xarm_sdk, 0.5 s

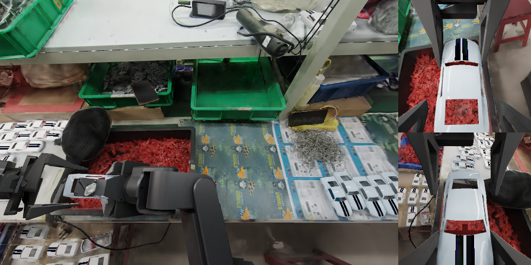R 571 -60 262, 14 87 -47, 98 -4 22, 51. L 570 7 273, 9 -77 -63, -98 5 -21, 72. Camera 484 -276 634, 52 3 -85, 0 -100 -4
right.set_servo_cartesian([570.5, -59.6, 262.4, 155.3, -58.8, 109.1])
right.set_gripper_position(433)
left.set_servo_cartesian([570.3, 6.9, 272.9, -161.9, -48.7, -107.0])
left.set_gripper_position(611)

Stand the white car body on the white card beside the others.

right.set_servo_cartesian([570.0, -58.8, 261.4, 156.4, -58.2, 107.8])
right.set_gripper_position(323)
left.set_servo_cartesian([571.7, -2.4, 268.2, -161.7, -49.2, -107.1])
left.set_gripper_position(626)
